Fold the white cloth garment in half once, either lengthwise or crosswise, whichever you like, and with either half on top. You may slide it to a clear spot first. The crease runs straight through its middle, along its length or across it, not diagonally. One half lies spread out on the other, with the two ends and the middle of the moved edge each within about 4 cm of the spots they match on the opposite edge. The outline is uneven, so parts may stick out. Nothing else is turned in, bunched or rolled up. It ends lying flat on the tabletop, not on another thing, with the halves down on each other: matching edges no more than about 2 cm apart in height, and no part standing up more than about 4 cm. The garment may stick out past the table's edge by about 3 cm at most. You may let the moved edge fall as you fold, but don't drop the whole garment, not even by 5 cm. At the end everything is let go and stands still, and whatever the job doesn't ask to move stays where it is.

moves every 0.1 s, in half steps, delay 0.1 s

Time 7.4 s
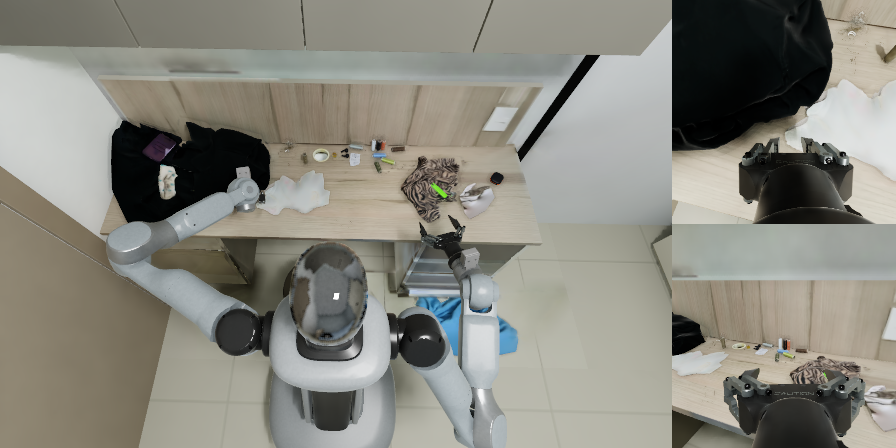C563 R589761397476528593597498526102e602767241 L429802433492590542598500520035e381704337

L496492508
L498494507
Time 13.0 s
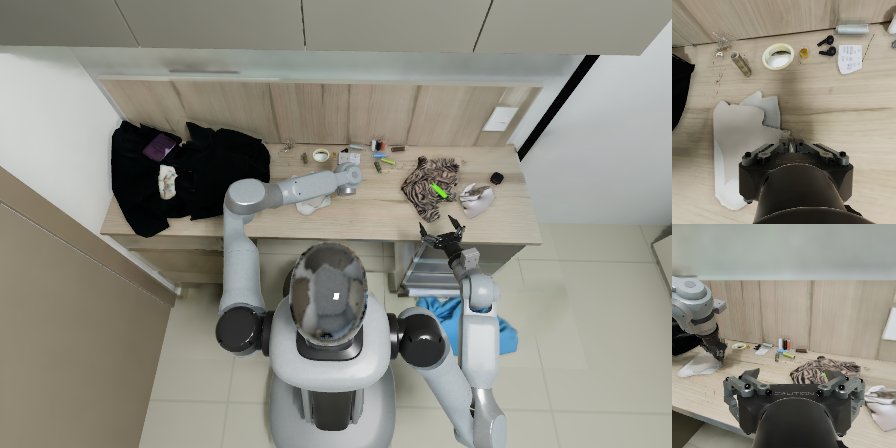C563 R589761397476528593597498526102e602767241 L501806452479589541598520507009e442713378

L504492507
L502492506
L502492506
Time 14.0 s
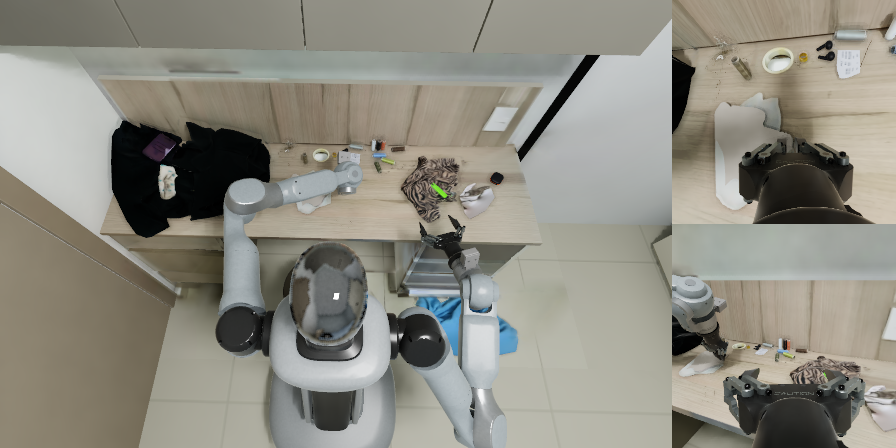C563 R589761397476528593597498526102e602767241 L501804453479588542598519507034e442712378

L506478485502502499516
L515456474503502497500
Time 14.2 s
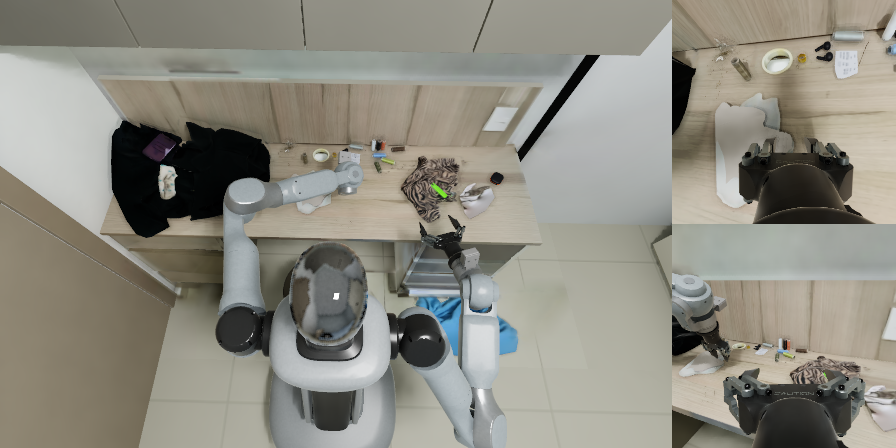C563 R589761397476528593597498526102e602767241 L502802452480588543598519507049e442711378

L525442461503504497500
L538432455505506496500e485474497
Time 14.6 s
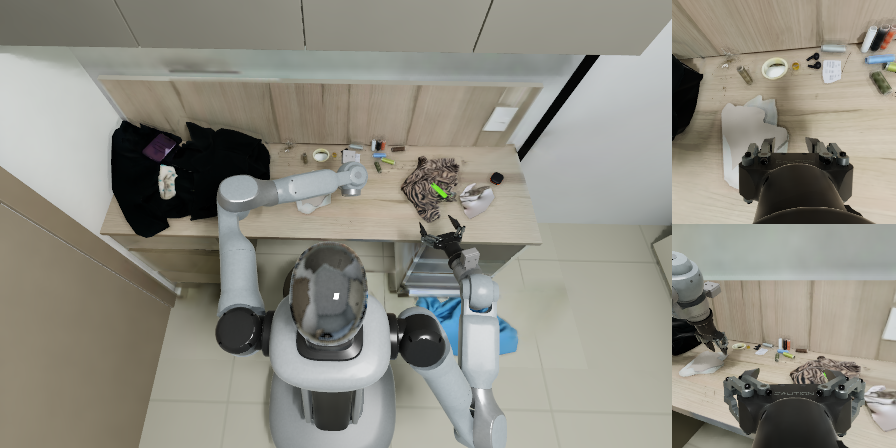C563 R589761397476528593597498526102e602767241 L508789444483587547599516506049e439705377

L529466469
L512488483
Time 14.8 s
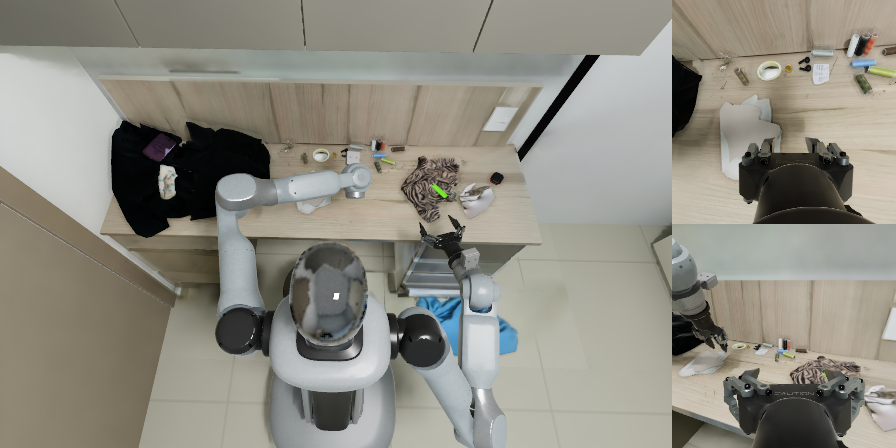C563 R589761397476528593597498526102e602767241 L511785441485587547599515505049e440703377

L505496493
hold
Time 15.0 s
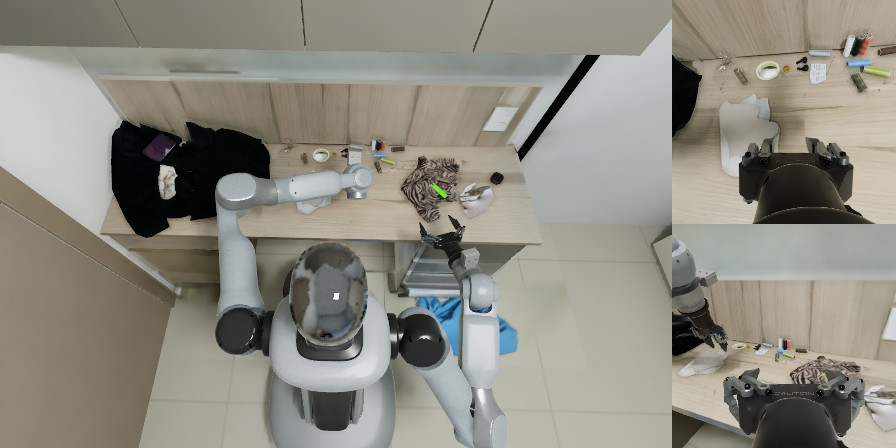C563 R589761397476528593597498526102e602767241 L512785441485587547599514505049e440703377

hold
hold
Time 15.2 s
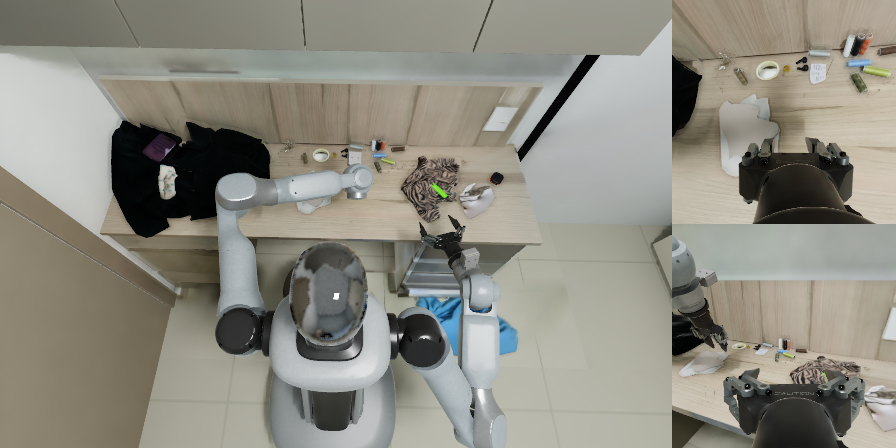C563 R589761397476528593597498526102e602767241 L512785441485587547599515505049e440703377

hold
hold
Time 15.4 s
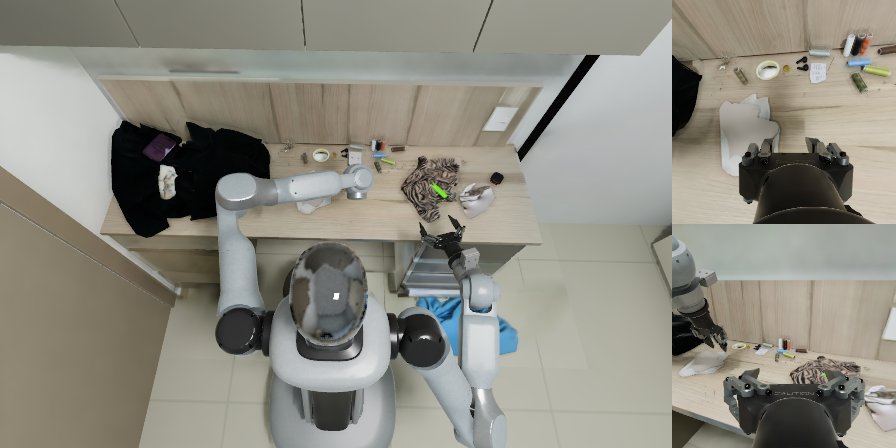C563 R589761397476528593597498526102e602767241 L512785441485587547599515504049e440703377

hold
hold
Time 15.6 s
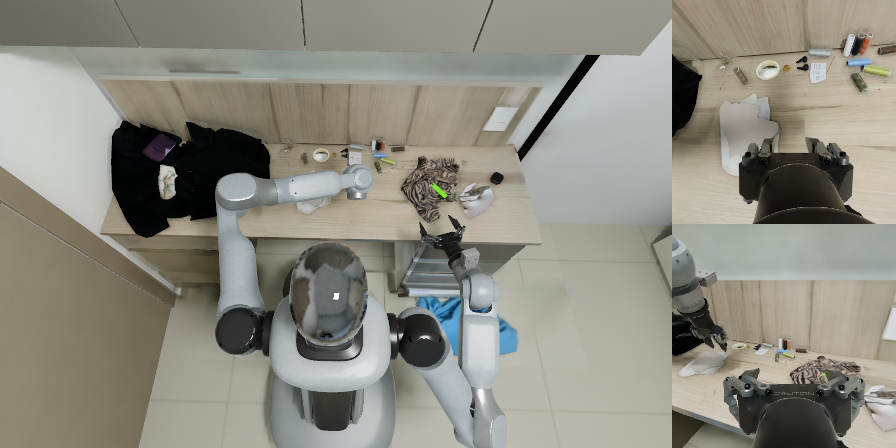C563 R589761397476528593597498526102e602767241 L512785440485587547599515504049e440703377

hold
hold
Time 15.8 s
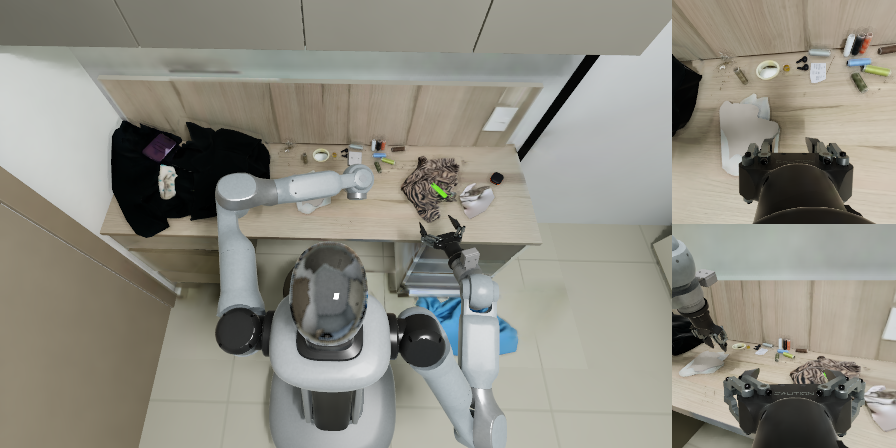C563 R589761397476528593597498526102e602767241 L512785440485587547599515504049e440703377

hold
hold
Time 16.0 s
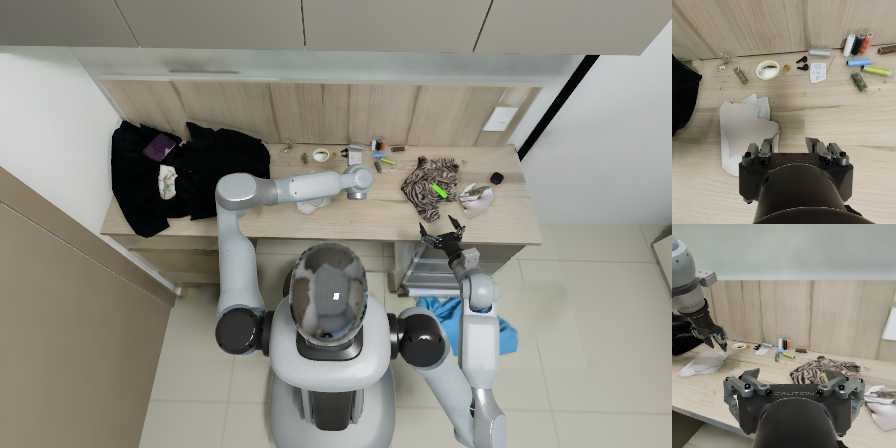C563 R589761397476528593597498526102e602767241 L512785440485587547599515504049e440703377

hold
hold
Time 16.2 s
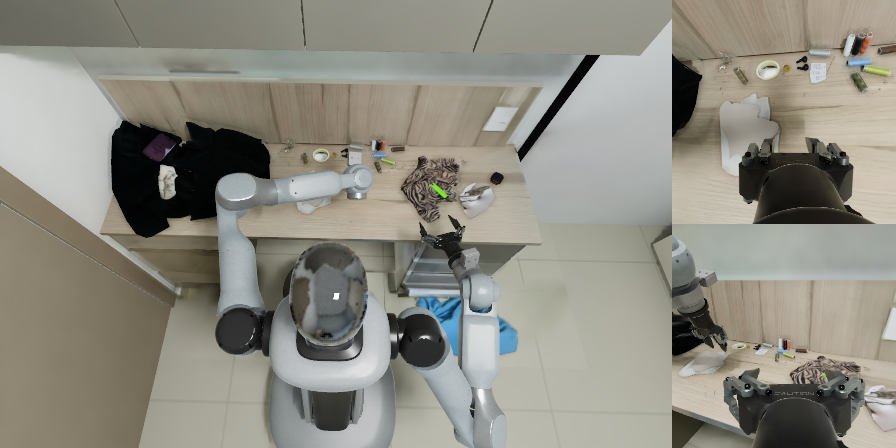C563 R589761397476528593597498526102e602767241 L512785440485587547599515504049e440703377

done
